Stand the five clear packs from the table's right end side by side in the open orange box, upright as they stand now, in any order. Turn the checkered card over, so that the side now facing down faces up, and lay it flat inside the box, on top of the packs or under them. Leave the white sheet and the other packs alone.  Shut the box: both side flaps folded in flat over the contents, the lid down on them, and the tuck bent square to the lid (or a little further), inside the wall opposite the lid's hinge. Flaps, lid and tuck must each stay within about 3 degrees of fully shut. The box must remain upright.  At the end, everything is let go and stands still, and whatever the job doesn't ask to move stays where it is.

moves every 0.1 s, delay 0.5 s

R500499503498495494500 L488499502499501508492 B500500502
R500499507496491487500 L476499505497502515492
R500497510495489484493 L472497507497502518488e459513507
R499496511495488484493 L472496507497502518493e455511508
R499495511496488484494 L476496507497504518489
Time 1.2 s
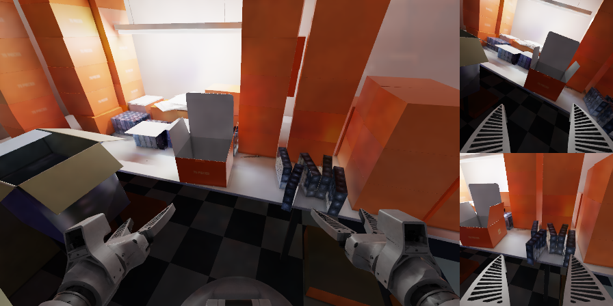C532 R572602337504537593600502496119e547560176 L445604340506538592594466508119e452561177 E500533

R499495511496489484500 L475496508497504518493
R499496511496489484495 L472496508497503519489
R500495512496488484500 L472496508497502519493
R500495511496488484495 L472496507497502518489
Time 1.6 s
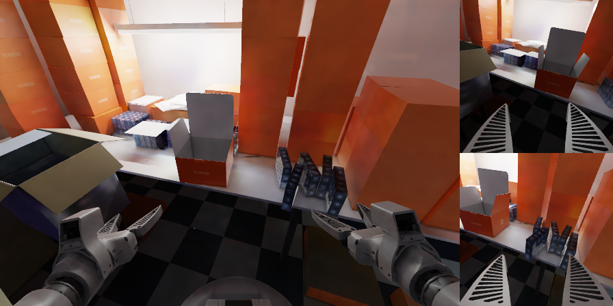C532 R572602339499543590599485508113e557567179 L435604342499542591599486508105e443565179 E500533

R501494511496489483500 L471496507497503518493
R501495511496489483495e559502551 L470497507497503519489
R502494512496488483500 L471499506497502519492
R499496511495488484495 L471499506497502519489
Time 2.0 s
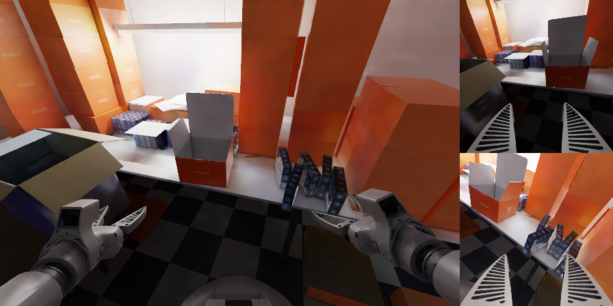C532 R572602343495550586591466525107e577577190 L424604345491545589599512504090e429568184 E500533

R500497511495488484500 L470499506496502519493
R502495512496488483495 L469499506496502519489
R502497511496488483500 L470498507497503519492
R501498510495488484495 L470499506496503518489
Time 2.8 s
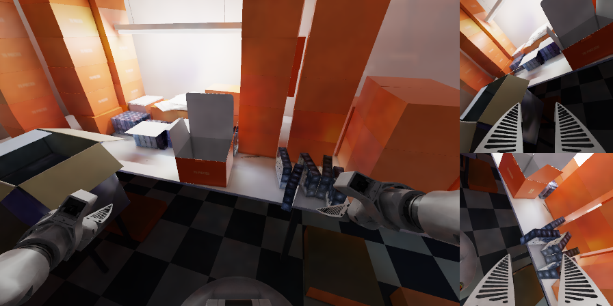C532 R573601350495565576555438557093e617571226 L401602350473543586580560495060e405564195 E500533

R500500509497485486500 L470499505496503519493
R499507505495485487495 L482500503498502511500
R499506507495485487495 L496500501499501504500
R499504508496484488495
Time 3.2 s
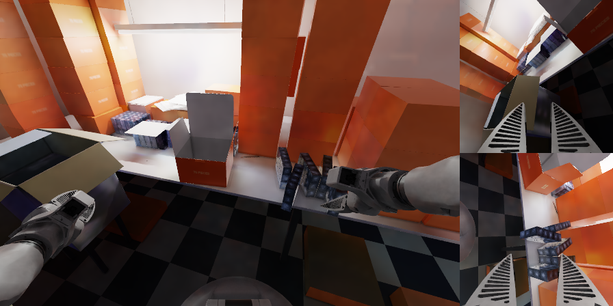C532 R574600354497571570531434568086e628557240 L389602353465539586562578490045e395558201 E500533

R499502509496484488500
R500502509496484489500
R499500511497483490500e500498508
R499500511498482490500e500499508
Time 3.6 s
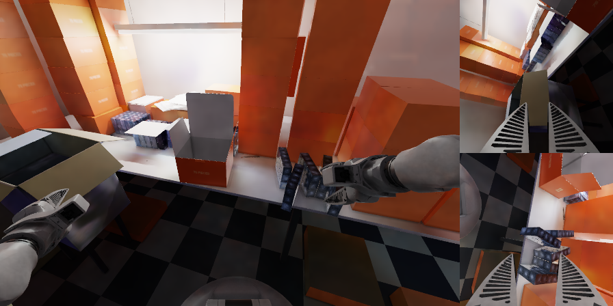C532 R574599359496575566503434575082e631547244 L380601355461534585546588485036e389552206 E500533

R500495514499482491500
R500498513498482491494
R499498512498482492494
R498499511497482492500
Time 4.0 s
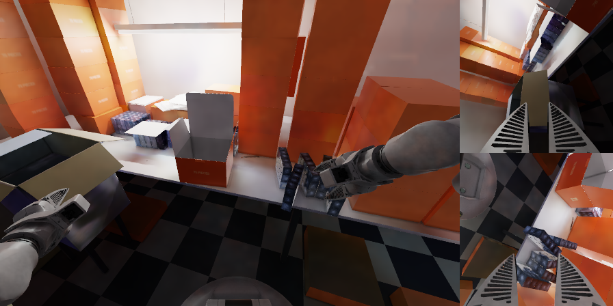C532 R573601362494580560475441577078e631543247 L380601355460534585545588485036e389552206 E500533

R499490516499482492500
R499481523501481492500
R499479525501479491500e495509536
R499478526501478491495e489521542
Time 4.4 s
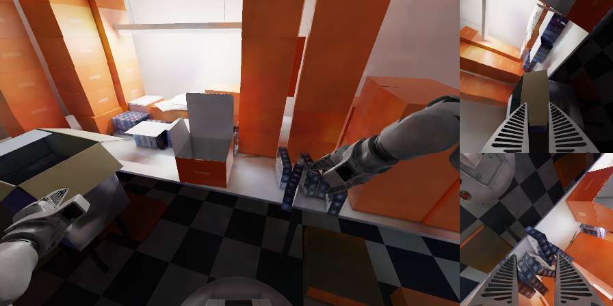C532 R573602366489583555449448569073e631542252 L380601355460534585545588485036e389552206 E500533

R497478528502476490495e484525547
R494478529502476491500e483516548
R494478527502479493500
R498483522501482493500
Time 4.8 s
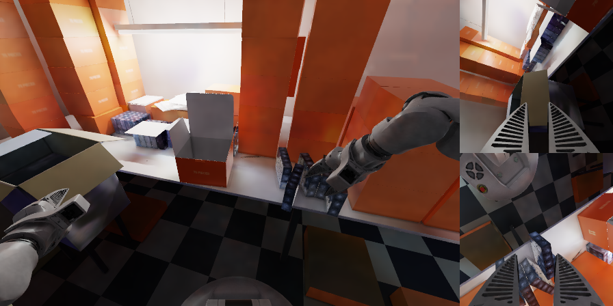C532 R573606367486588546431459559072e631544260 L380601355460534585545588485036e389552206 E500533

R499487519500482492500
R499485520501482493495
R499484521501482493495
R499491518500482492500
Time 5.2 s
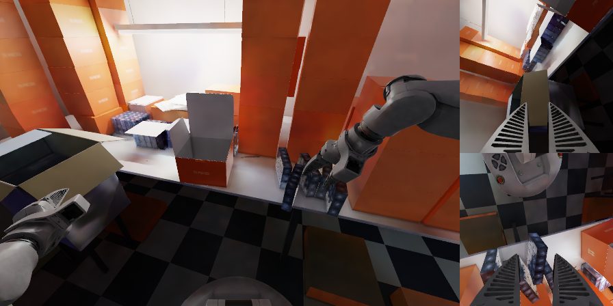C532 R572605373484591538412470536067e626550275 L380601355460534585545588485036e389552206 E500533

R498489519500482492500
R497492516499482492500
R497492517499481493500
R498500515499481492495
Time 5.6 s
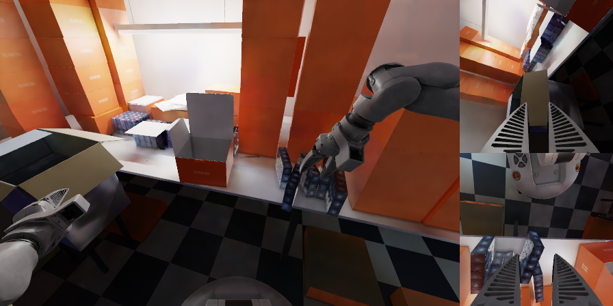C532 R572604379485594530403480513063e622545288 L380601355460534585545588485036e389552206 E500533

R499508513498482492495e488449520
R501512512500488496500e496459510
R507515513501492497500e498479504
R508522509501496499500e500497500
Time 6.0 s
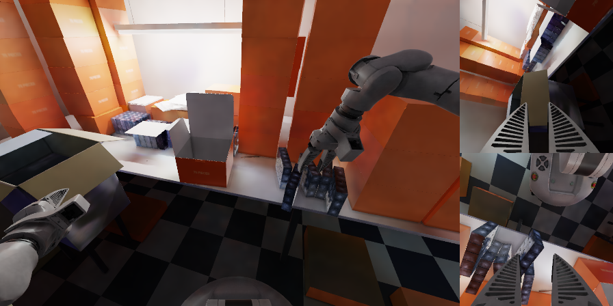C532 R572603384488596524401491488062e615539301 L380601355460534585545588485036e389552206 E500533

R503522503
R503521499
R502514498
R502510500e503494497
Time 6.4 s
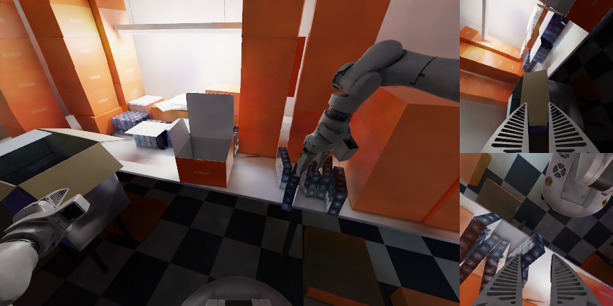C532 R573610387493598519405499469056e610531308 L380601355460534585545588485036e389552206 E500533

R502510501e504492497
R502504506
R502505504
R502507500
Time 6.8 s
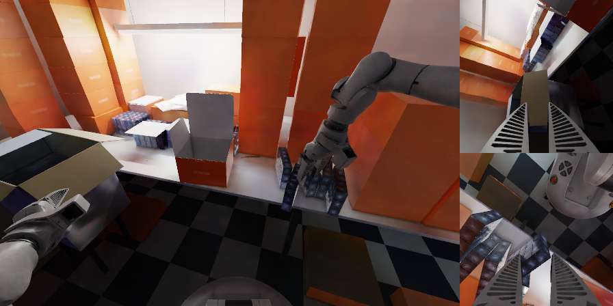C532 R575618389493598519406499467056e611531307 L380601355460534585545588485036e389552206 E500533

R502508499e502493498
R502507499e502490498
R501499506
R500501504
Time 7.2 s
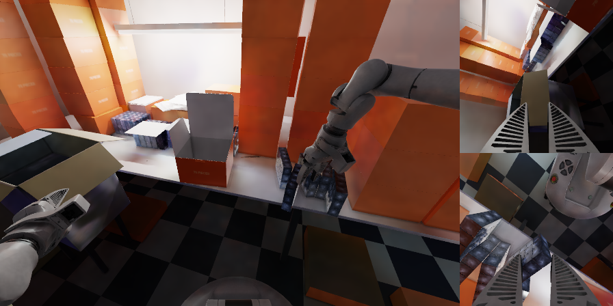C532 R575622389492598519406499467056e612530307 L380601355460534585545588485036e389552206 E500533

R501503501
R501503500
R501502499e500494500
R500502499e500494500
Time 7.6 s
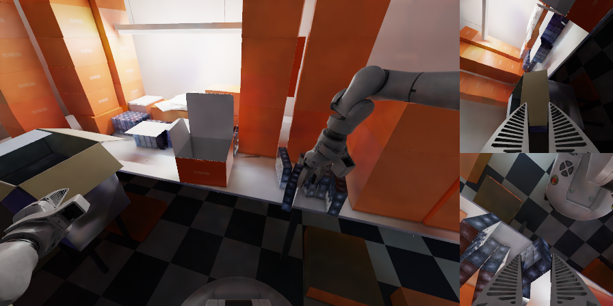C532 R576625388492598519405499468056e612529306 L380601355460534585545588485036e389552206 E500533

R497496503
R497498501
hold
hold
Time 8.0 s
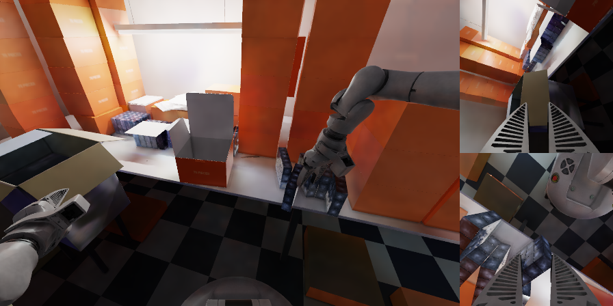C532 R576626389492598519405499467056e612528306 L380601355460534585545588485036e389552206 E500533

hold
B504503497
B508506494
B512509492
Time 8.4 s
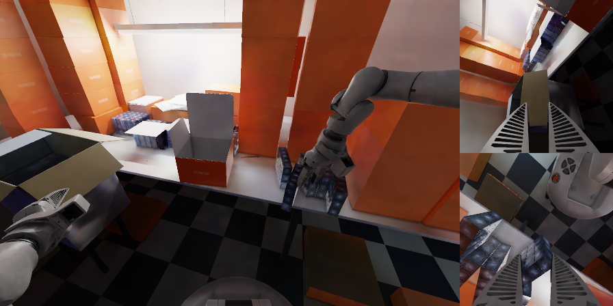C532 R576625389492598520406499467056e612527306 L380601355460534585545588485036e389552206 E500533

B515511492
B517513491
B517513490
B518514490
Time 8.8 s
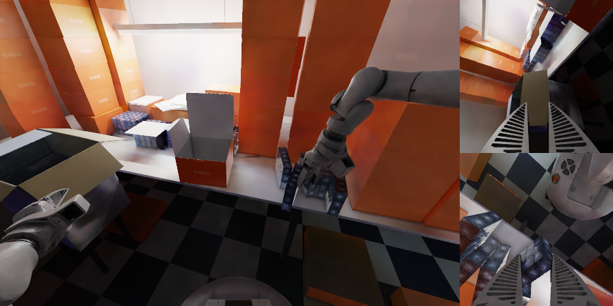C532 R576626389492598519406499467056e612527306 L380601355460534585545588485036e388552207 E500533

B518514490
B518514490
B518514490
B517514490
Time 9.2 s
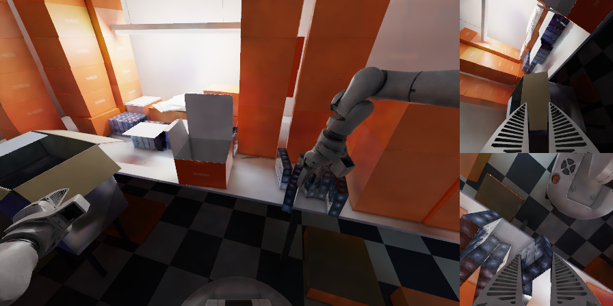C533 R574628389492598519406499465056e612530307 L378604350458534584545588486036e391555202 E500533

B517514490
B517514490
B517513490
B518513490
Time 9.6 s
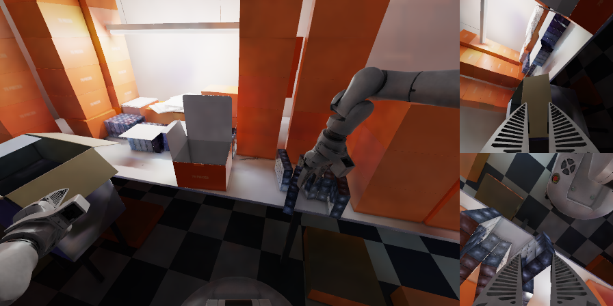C533 R573625386492598519406499466056e610527303 L377601348459534584545588486036e388551200 E500533

B518513491
B518514491
B517514490
B517514490
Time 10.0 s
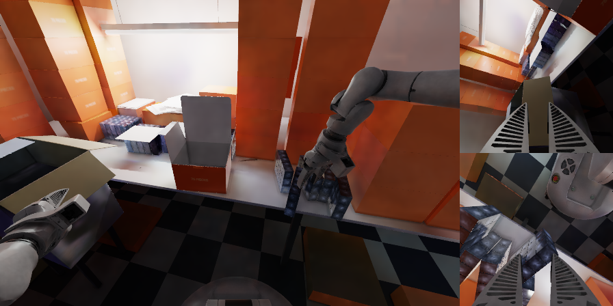C533 R572631387492598519406499466056e609532304 L375606350459534585545588486036e386557201 E500533

B517514490
B517514490
B518514490
B518514490
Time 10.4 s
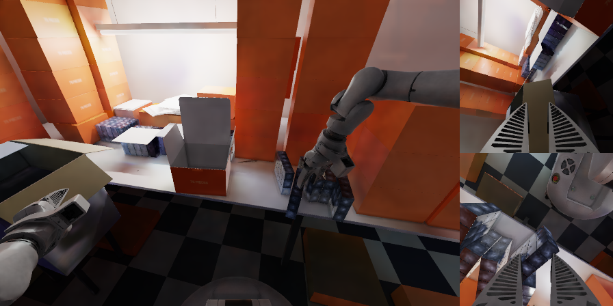C533 R577627387492598519406499466056e614528304 L380602350459534585545588486036e391553202 E500533

B518514490
B517514491
B517514491
B517514490
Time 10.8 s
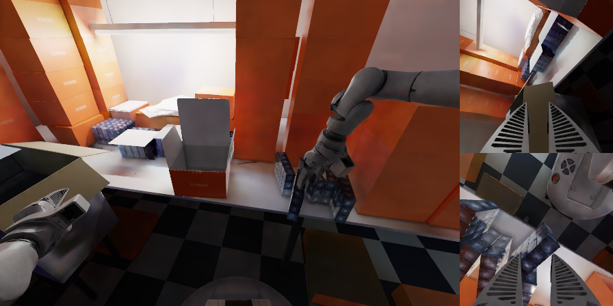C534 R575630387492598519406499466056e612531304 L379605351459534585545588486036e390556202 E500533

B517514490
B517513490
B517513490
B517513490
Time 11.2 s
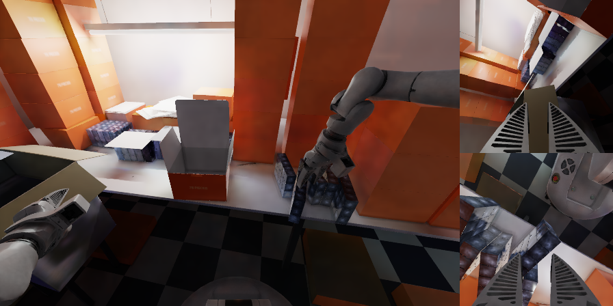C533 R575630393492598519406499466056e613532311 L379606357459534585545588486036e390556208 E500533

B517514490
B517514490
B517514490
B517514491
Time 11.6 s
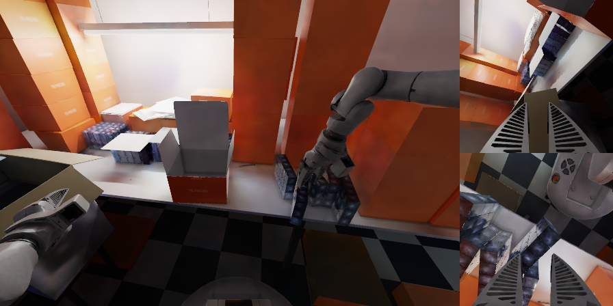C533 R572623390492598519406499466056e610525307 L376599352459534584545588486036e388550203 E500533

B517514491
B517514490
B518514490
B518514490
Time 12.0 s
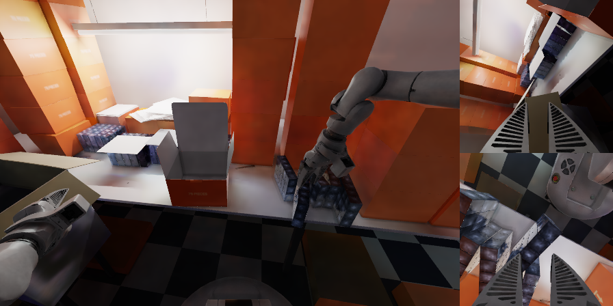C533 R575627389492598519406499465056e613528307 L380602351458534584545588486036e392553202 E500533

B518514490
B517514490
B517514490
B517514490
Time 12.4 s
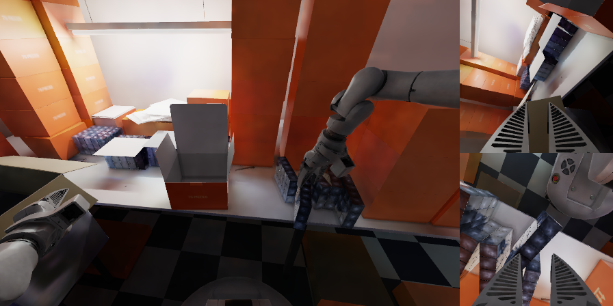C533 R577627386492598519406499466056e614528304 L381602350459534585545588486036e392553201 E500533

B517514490
B517514491
B517514491
B517514491
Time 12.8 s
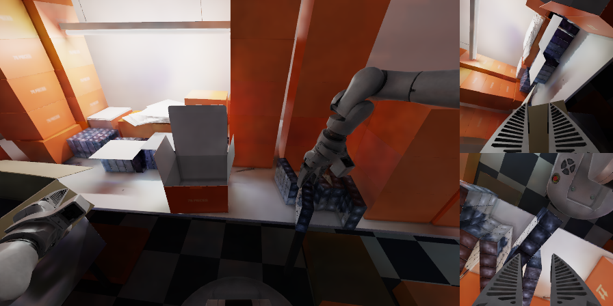C534 R575631391492598519406499466056e613532308 L379606354459534585545588486036e391557205 E500533

B517514490
B517514490
B517514490
B517514490
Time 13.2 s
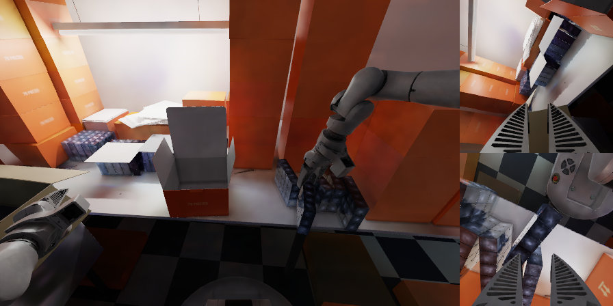C533 R575628387492598519406499467056e612530304 L379604351460534585545588485036e389554202 E500533

B517514490
B517514490
B517513490
B517513490
